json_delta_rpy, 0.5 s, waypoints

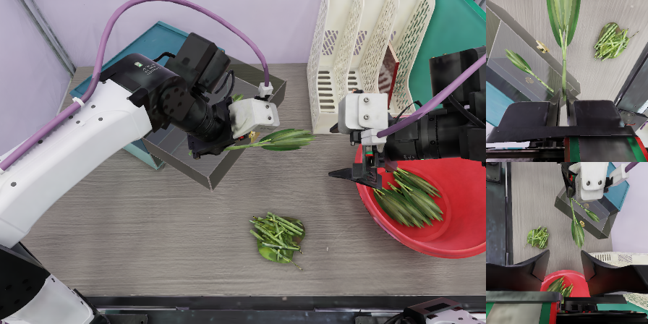R 257 -137 287, 25 80 -54, 94 -6 34, 71. L 317 63 205, 22 -42 -88, -97 -16 -17, 6. Camera -7 4 707, 50 2 -86, 1 -100 -2

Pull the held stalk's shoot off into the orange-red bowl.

{"right": {"position": {"x": 9.1, "y": 9.5, "z": -19.5}, "rotation": {"roll": -0.4, "pitch": 0.6, "yaw": -1.5}, "grip": 0.83}, "left": {"position": {"x": -17.6, "y": -5.4, "z": 31.1}, "rotation": {"roll": 2.2, "pitch": -4.3, "yaw": -11.6}, "grip": 0.02}}
